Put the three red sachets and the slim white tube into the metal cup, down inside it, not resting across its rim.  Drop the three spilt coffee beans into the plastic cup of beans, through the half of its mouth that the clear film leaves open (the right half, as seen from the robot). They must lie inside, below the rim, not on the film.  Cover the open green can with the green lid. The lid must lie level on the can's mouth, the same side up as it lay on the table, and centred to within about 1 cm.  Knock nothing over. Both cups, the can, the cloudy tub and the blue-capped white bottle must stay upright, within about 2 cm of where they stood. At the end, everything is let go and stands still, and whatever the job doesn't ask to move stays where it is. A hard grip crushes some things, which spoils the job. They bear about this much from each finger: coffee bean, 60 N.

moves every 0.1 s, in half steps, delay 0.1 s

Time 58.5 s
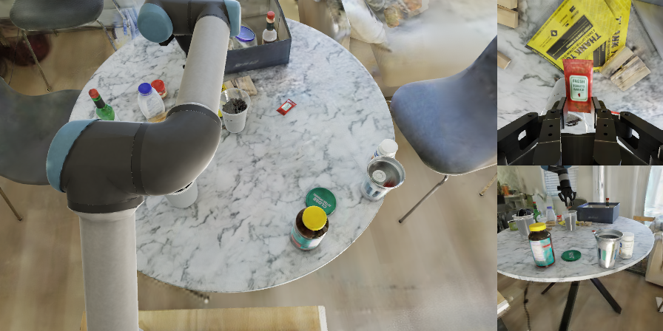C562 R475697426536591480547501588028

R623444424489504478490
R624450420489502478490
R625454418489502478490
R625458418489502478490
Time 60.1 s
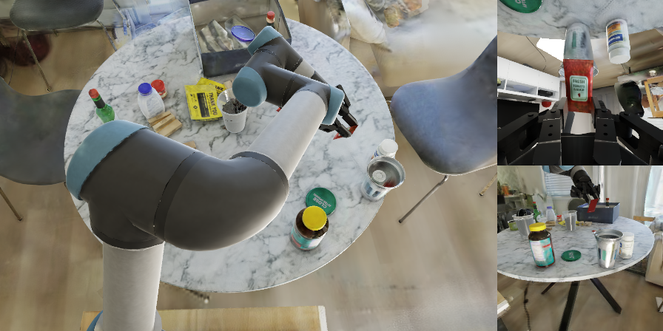C562 R564681369574549454553501585028

R620514422489504478490
R602518431489502481490
R586520441490502484490
R560516458493502489490
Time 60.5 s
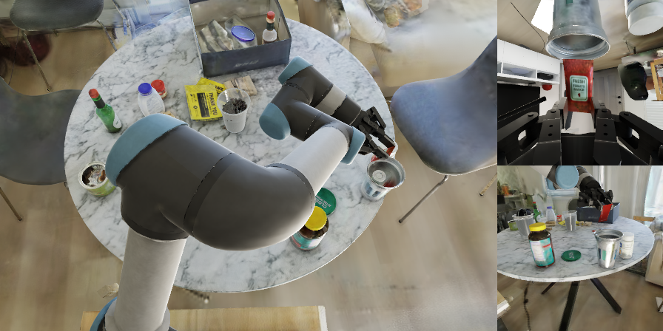C562 R584684356578537450554500584028

R545514470493502492490
R525508482
R517506485
R508500491
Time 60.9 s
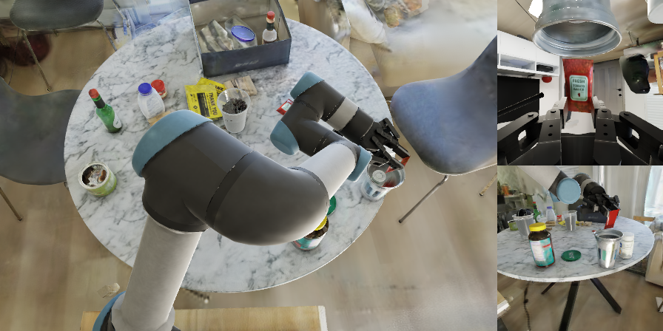C562 R591686351580531449554500584028

R505500494
R503500497
R503500497
R503498497
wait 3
R507512495
R512528492
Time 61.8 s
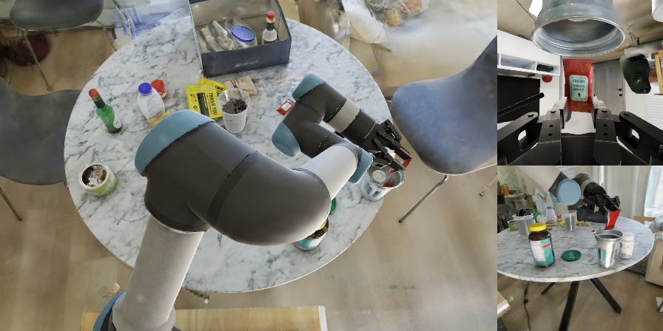C562 R592687350580531448554501584028

R513542490
R511548493
R505548497
R501548498
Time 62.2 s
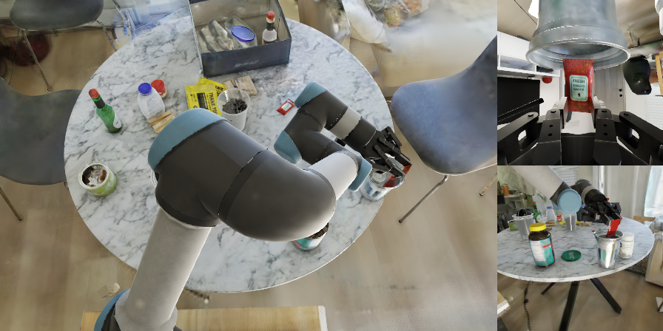C562 R594693349580531448554500584028

R500536500
R500526500
R500516500
R500512500
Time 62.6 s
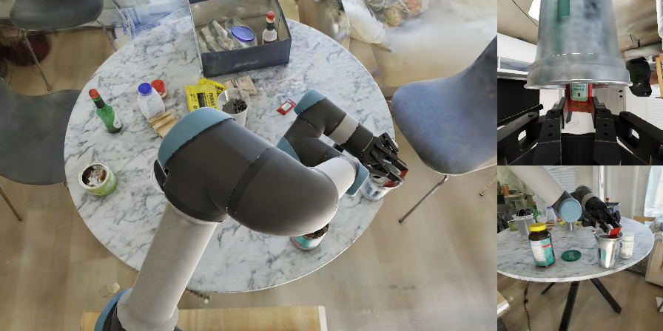C562 R594699349580531448554500584028

R500510500500500500514
R500508500500500500513
R500506500500500500513
R500502500500500500505
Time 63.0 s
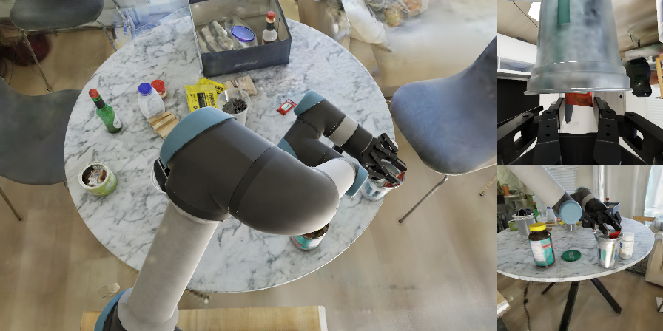C562 R594700349580531448554500584038

hold
hold
hold
hold
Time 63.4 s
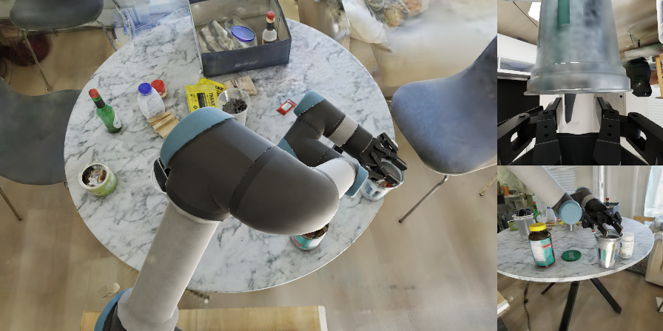C562 R594700349580531448554500584040

hold
R499484502
R499468502
R487462516503510505500
R485472519506512505500
R472472531511522509500
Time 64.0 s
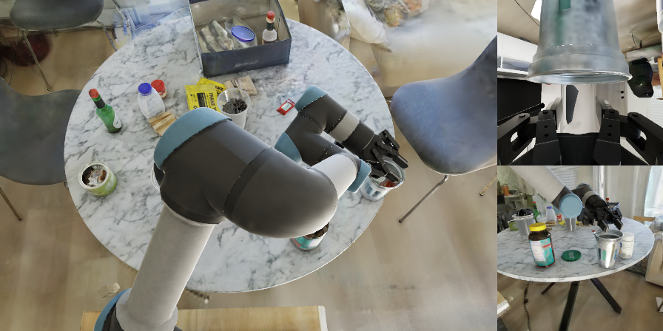C562 R594697350577533446557501582040

R461484545516528515517
R459484544514528514517
R448492555520536516517
R438504563523542519505
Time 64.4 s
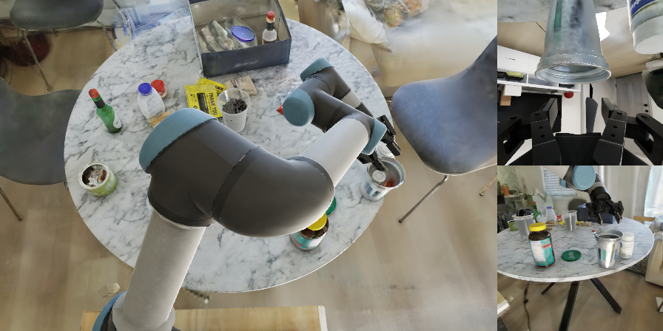C562 R587695356564544437570501572055

R423510582531554522500
R422520581532552521500
R423522582533554516500
R425526583536552513500
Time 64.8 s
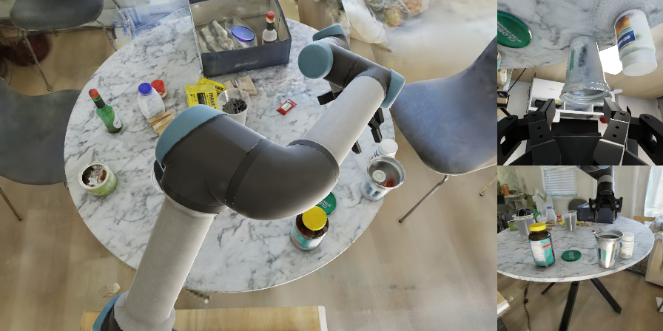C562 R575697369536562431589500546058

R425528583537554512500
R425530583538552507500
R423530582537554505500
R425532583537552502500
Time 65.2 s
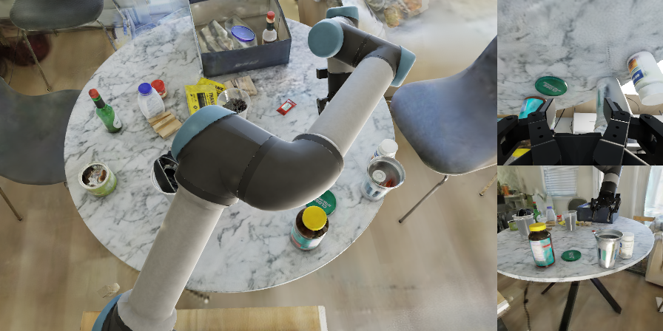C562 R561703384508579440599500514058

R425532583538552500500
R426532585538552497500
R426532582536552493500
R426530585537552489500
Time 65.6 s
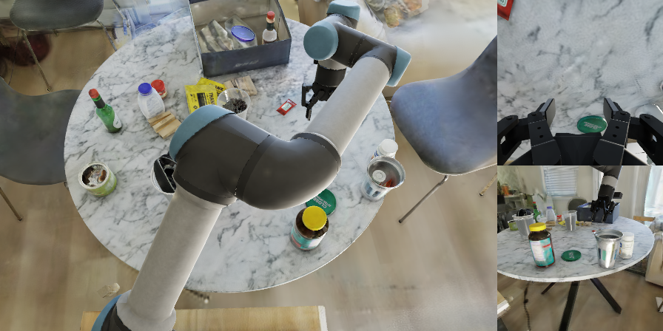C562 R548710399492591460598500480057

R425530583537552486500
R429528581534552484500
R432528578532550482500
R440524567527542483500
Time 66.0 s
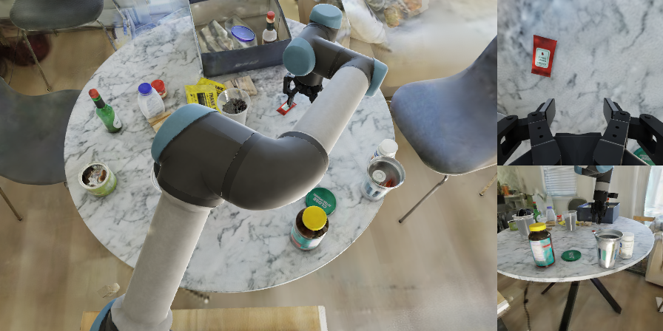C562 R536717413491598484586500449057

R449520557523536485500
R463512539514524489500
R473508530509518492500
R482504516505508494500
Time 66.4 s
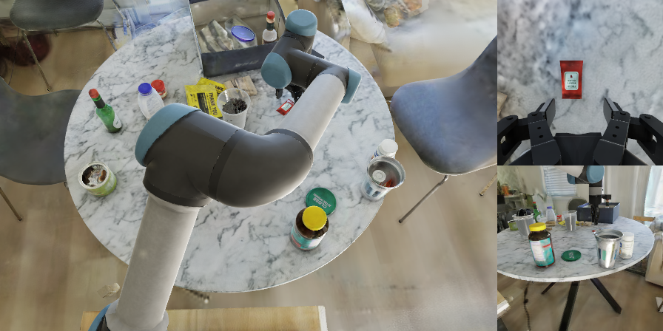C562 R528721423498600498573500432057

R488502511503506497500
R493500505
R496496505
R495496503
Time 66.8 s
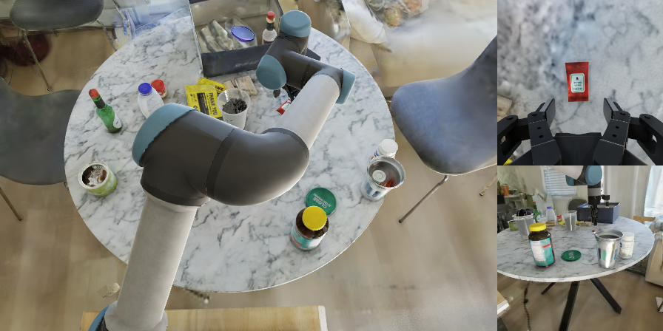C562 R527722424500600499570500429057

R495496503
R496496502
hold
hold
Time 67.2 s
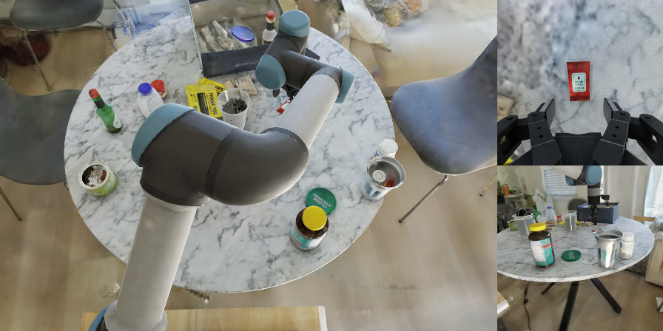C562 R526722424500600499571500429057

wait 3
R506518505501496498500
R511540509501492498500
R509552508500494500500
R506550502
R503538500
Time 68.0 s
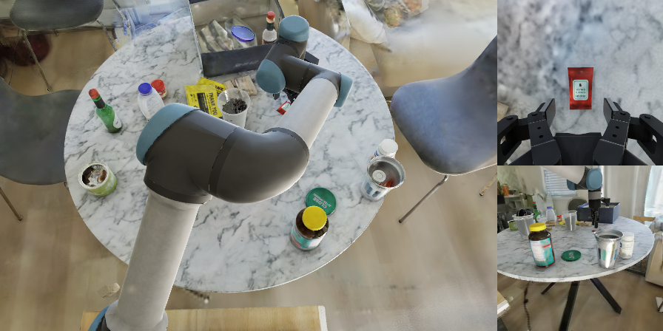C562 R527728426500600500573500432057

R504530498
R503522497
R503520497
R503516497
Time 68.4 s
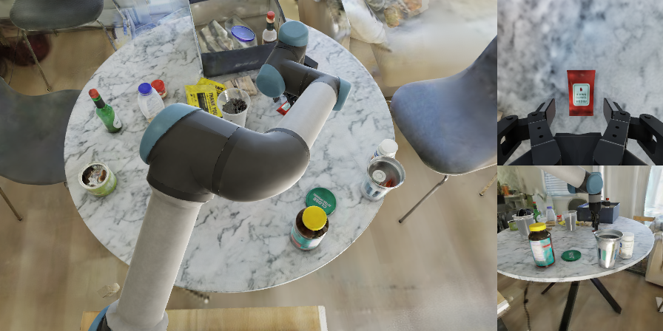C562 R527731426500600500573500431057

R504514495
R503510497
R503510497
R503510497
R503510497
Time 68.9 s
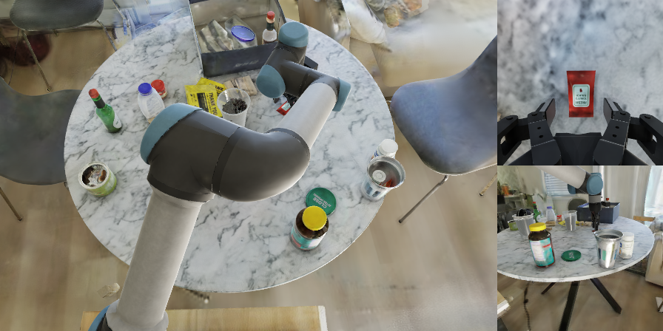C562 R527732426500600500573500431057

R503508497
R501504498
hold
hold
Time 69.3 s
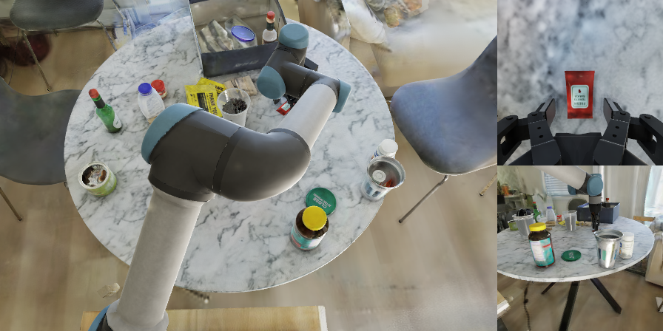C562 R527733426500600500573500431057

hold
R501502498
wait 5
R500502500500498500460
R500502500500498500460
R500502500500500500460
R500500500500500500475
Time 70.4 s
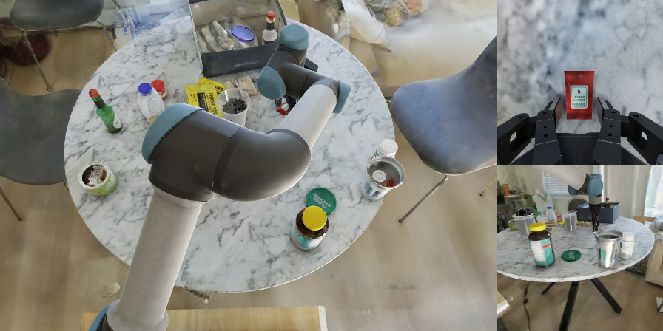C562 R528733426500600500573500432035

R497502500500500500489
R497502500500500500489
R497500500500500500489
hold
R502490494497494503490
R507478488496490505490
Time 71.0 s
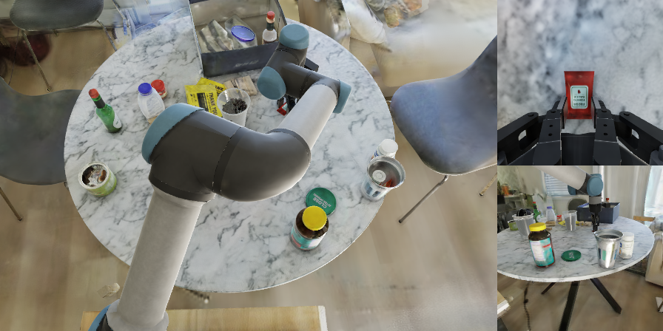C562 R528733425500600500573500432027

R524458468488478511490
R538442453484468513490
R553430437476458517490
R558426431475454515490
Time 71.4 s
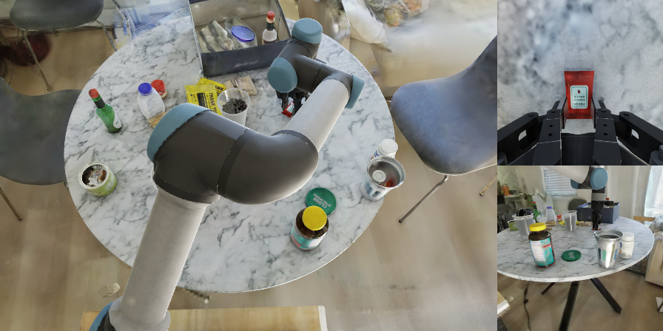C562 R532727419493599490582500443027

R563424428470452515490
R563430428469450513490
R566434428467450509490
R566436425465450508490
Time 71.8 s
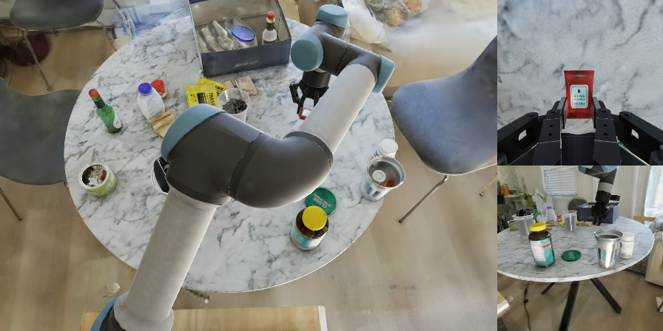C562 R543715405490594469596500471027

R566438425465450505490
R566440425465450502490
R569444424464448500490
R569444424464448497490
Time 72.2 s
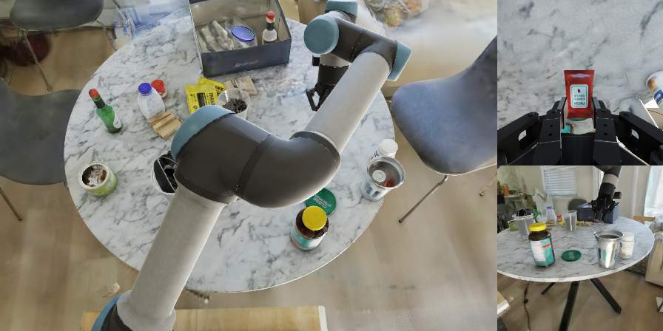C562 R555705391501585447600500502027

R569442424465448492490
R567440423465450490490
R568442422466448485490
R569444424467448484490
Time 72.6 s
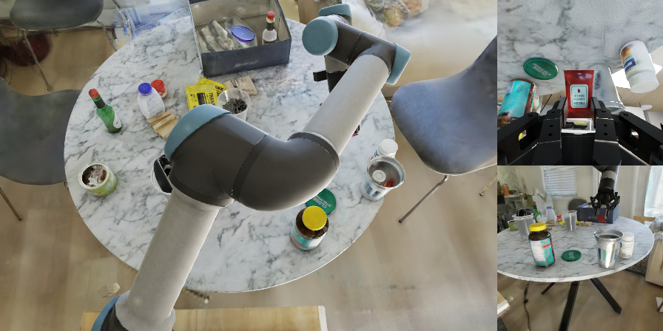C562 R567696377524570433594500534027

R570448423469448480490
R570450423469448480490
R569458424472448477490
R566466428473450476490
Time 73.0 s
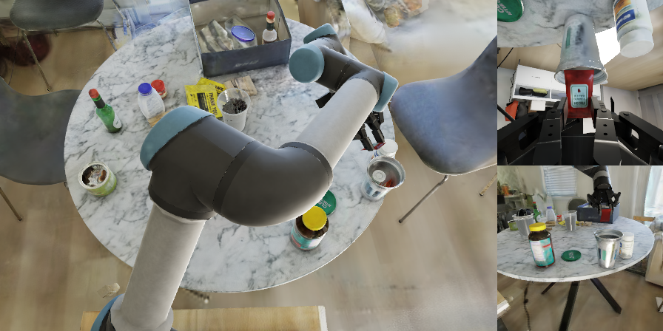C562 R580689363554551433577500563027

R556482437479458475490
R547494445484464479490
R530508465491476485490
R520516478493486492490
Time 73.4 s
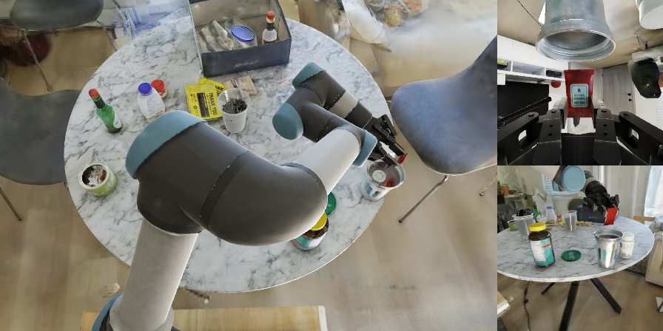C562 R589687353576534445558500581027

R509516492497494495490
R504512495
R500504497
hold
